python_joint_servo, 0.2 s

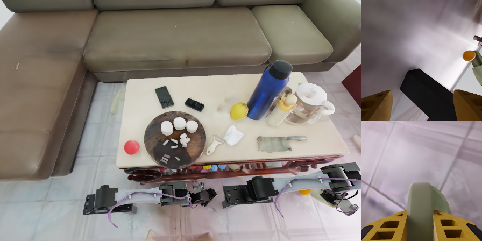R joints -88 166 99 12 21 67, -39 -865 241, -34 -54 -77, -40 83 -40, 16. L joints -86 206 122 47 -3 -113, 47 -217 71, 11 -79 -61, 43 -51 74, 55. Camera -107 -3 1290, 53 -3 -85, -6 -100 0
right.servo_j([-1.534, 2.906, 1.728, 0.203, 0.369, 1.168])
right.gripper.move(0.016)
left.servo_j([-1.502, 3.599, 2.121, 0.826, -0.057, -1.976])
left.gripper.move(0.055)

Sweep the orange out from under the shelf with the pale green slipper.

right.servo_j([-1.529, 2.891, 1.696, 0.197, 0.378, 1.168])
right.gripper.move(0.000)
